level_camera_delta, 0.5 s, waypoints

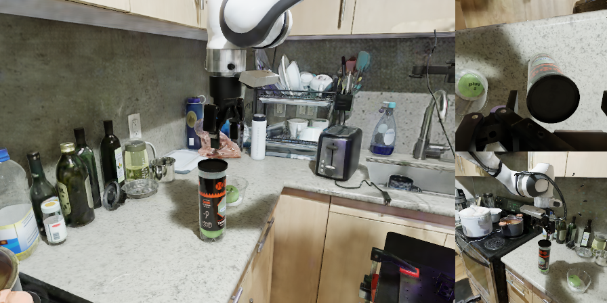R -3 199 654, 0 100 0, -49 0 -87, 88. Camera 483, 0 32 95, 100 -1 0

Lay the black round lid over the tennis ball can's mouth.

R498501501500500500500
